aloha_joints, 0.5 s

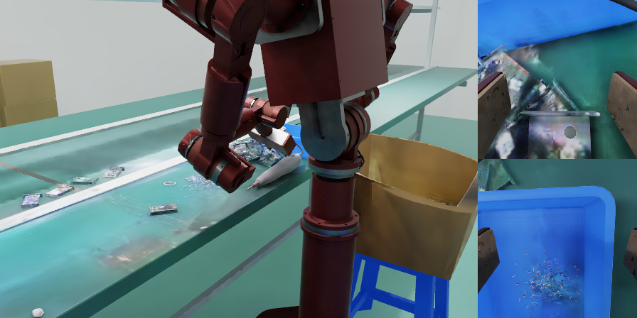R joints 129 -66 -82 -115 29 131 7, 322 -407 106, 21 2 -98, -1 -100 -3, 74. L joints 51 109 -3 -74 -16 43 4, 219 -221 41, 14 -77 -62, -97 2 -25, 56. Camera -444 939 440, 55 -78 -31, -82 -58 0
[0.889, 1.905, -0.050, -1.288, -0.273, 0.752, 0.074, 0.75, 2.252, -1.160, -1.439, -2.012, 0.512, 2.294, 0.117, 1.00]

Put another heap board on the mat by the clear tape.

[0.875, 1.899, -0.025, -1.289, -0.267, 0.743, 0.043, 0.43, 2.252, -1.160, -1.439, -2.012, 0.512, 2.294, 0.117, 1.00]
